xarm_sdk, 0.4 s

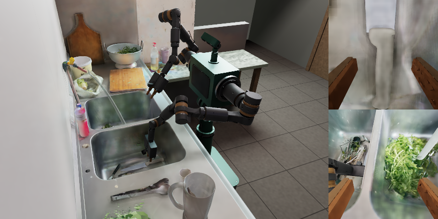R 404 -83 446, 63 13 -77, 11 -99 -8, 55. L 475 93 61, 10 1 -99, 0 -100 -1, 47. Camera 787 1241 1271, -28 -77 -57, -94 34 0
right.set_servo_cartesian([404.0, -82.6, 446.3, -173.9, -39.6, 2.6])
right.set_gripper_position(652)
left.set_servo_cartesian([474.7, 92.6, 60.6, -179.6, -5.9, 0.2])
left.set_gripper_position(557)

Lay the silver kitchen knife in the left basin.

right.set_servo_cartesian([403.0, -84.3, 444.6, -173.7, -39.5, 2.7])
right.set_gripper_position(665)
left.set_servo_cartesian([525.3, 101.3, 216.3, -182.1, -7.5, 0.9])
left.set_gripper_position(566)
